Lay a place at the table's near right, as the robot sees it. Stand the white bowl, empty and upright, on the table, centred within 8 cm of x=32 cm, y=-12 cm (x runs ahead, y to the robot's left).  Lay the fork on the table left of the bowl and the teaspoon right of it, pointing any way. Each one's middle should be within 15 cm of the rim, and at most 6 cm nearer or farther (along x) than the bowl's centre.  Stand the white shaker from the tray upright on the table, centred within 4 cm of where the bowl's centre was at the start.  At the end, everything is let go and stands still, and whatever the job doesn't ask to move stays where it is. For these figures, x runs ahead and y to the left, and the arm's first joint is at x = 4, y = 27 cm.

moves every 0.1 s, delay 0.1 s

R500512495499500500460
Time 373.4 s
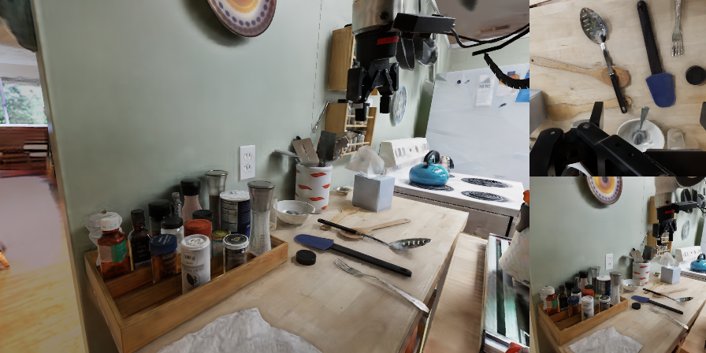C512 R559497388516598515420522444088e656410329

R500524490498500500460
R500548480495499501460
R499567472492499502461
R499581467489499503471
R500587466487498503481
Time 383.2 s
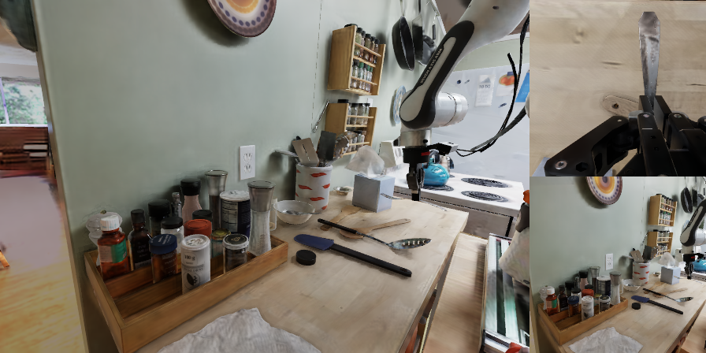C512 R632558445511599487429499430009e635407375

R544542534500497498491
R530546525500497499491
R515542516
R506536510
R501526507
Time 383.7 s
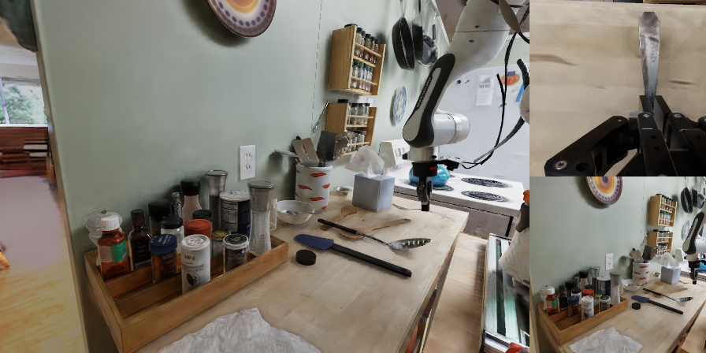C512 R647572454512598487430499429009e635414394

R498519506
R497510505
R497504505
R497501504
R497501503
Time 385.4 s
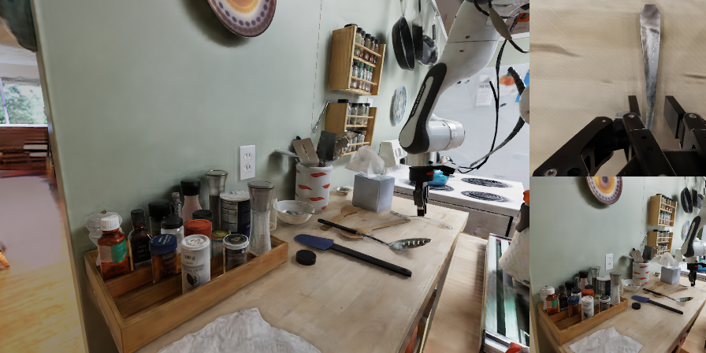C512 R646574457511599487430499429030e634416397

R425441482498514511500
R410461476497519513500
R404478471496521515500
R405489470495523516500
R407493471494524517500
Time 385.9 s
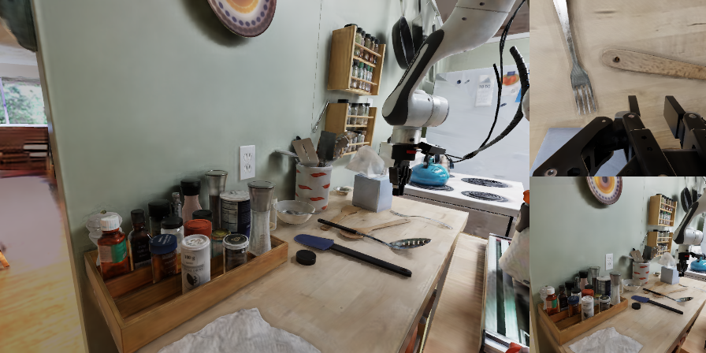C512 R613558455489599487418484445030e632409382

R409494474494525517500
R409493477495525517500
R409495481496525516500
R408497485496524515500
R411502489496521513500
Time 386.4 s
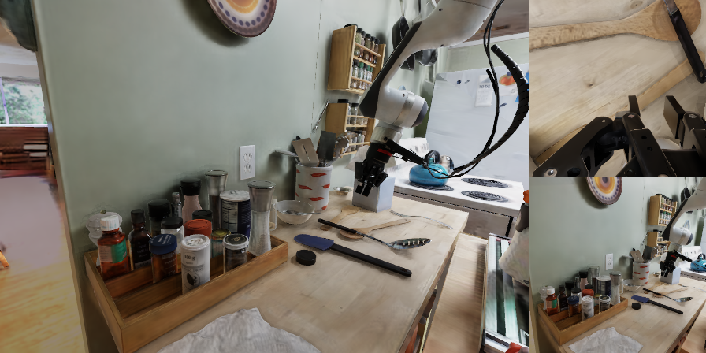C512 R581556448464593488412462470030e626409381

R413506495496519511500
R428511501497514508500
R442514505497511505500
R465512506498507503500
R482509506499505501500
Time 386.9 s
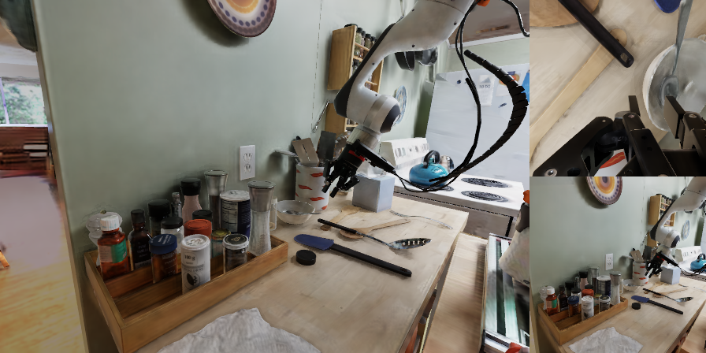C512 R554556446450587493414450488030e619412385

R492506504
R496503502
R497501501
R497500500
R497500499
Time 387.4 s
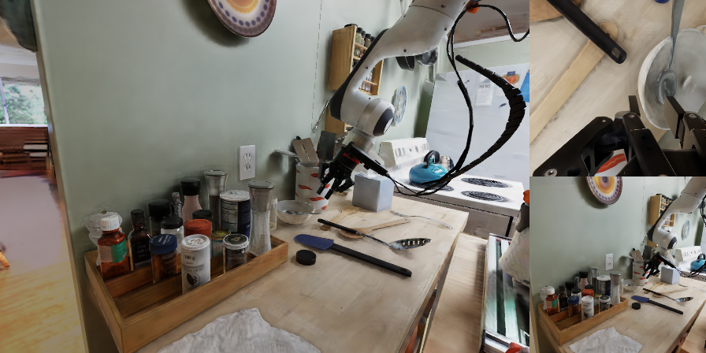C512 R551558448449586494414449491030e617414388

R498501499
hold
hold
hold
hold
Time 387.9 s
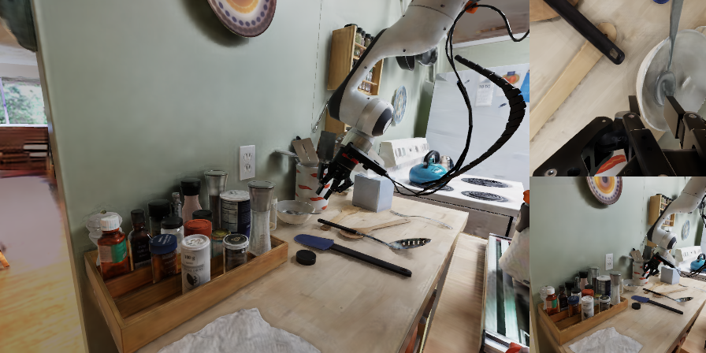C512 R550558447450586495414449491030e617414387

hold
hold
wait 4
R495509500
R490519501
R486527502
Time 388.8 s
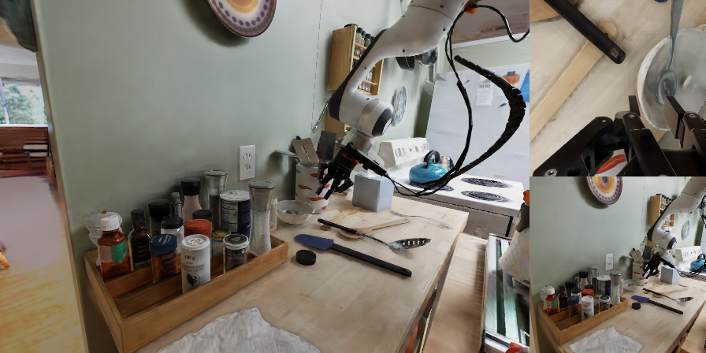C512 R550559448450586495414449492030e616415388

R484533503
R484532503
R485529503
R487522503
R489516503
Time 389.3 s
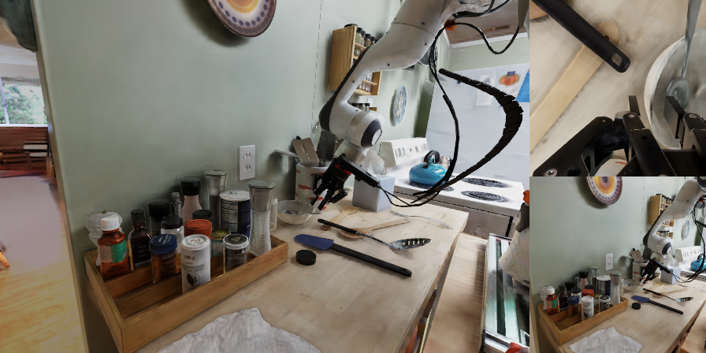C512 R545569447450586494414450493030e611420395

R492509503
R495504502
R497501502
R498499501
hold
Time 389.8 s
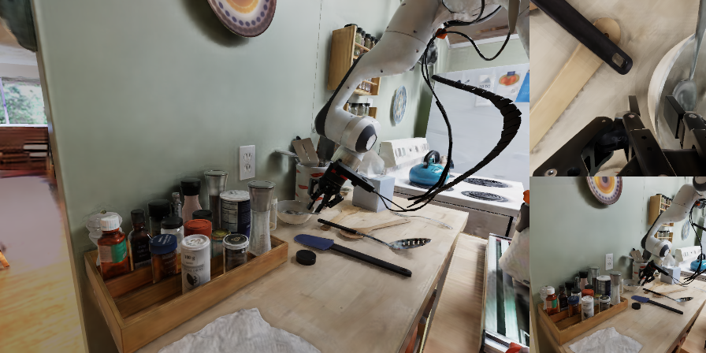C512 R544572448450586494414450493030e609423398

hold
hold
hold
R501500501500499500470
R501500501500499500470
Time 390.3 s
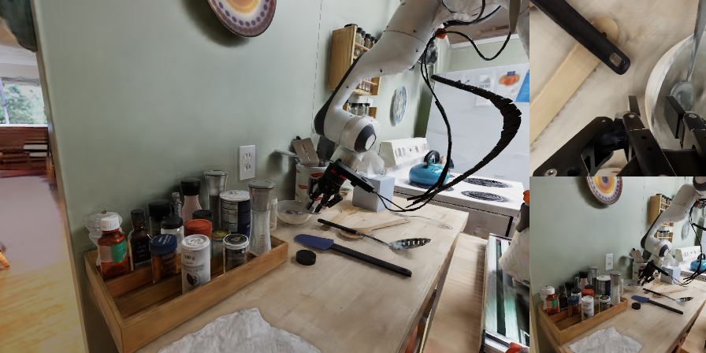C512 R543572448450586495414450491028e609423398

R501500501500500500473
R501500500499500500483
R504485498499500500493
R508471495499500500493
R515459491499500500494
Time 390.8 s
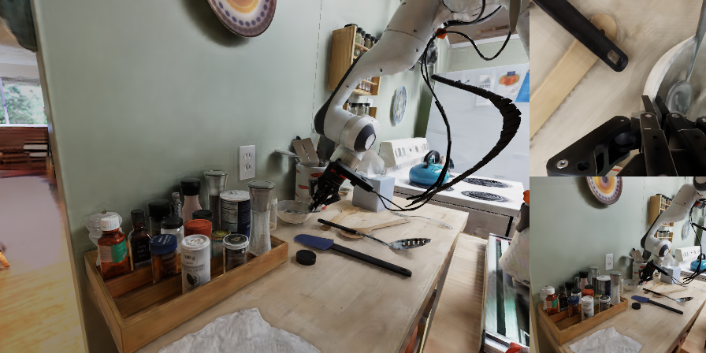C512 R543571449450586495414449490006e610422398

R521450485
R518455483
R513464483
R509475484497500501494
R506483486497500501494
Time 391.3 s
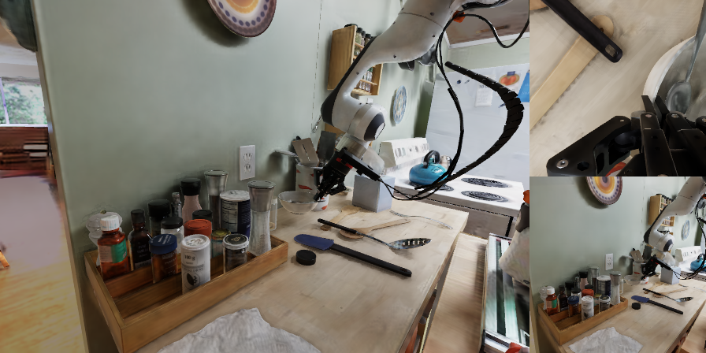C512 R547562448450587497414450490006e614417391

R504487488497500501494
R502488490497500501494
R502488492
R501490495
R500493497
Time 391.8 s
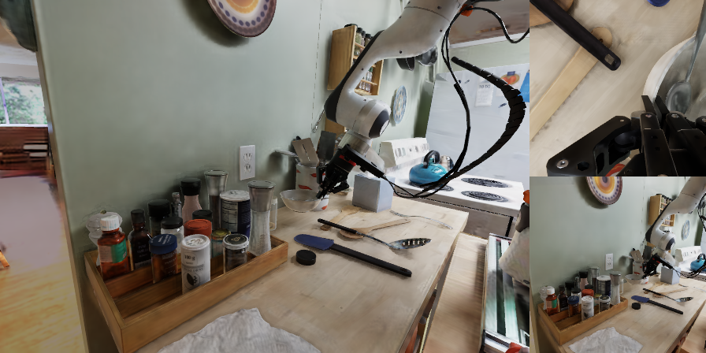C512 R548559446450586495414450491006e615415388

R499497498
hold
R499503500
R499504502
R500503503
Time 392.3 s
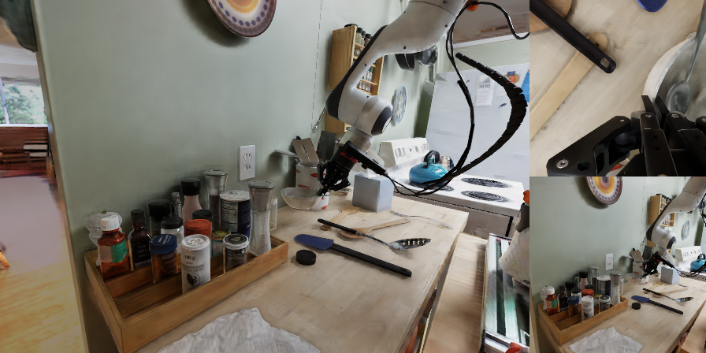C512 R548557444450586495414449491006e616413386

R500503503
R499503502
R499503502
R498503502
R498503502
R498502502
R498501503
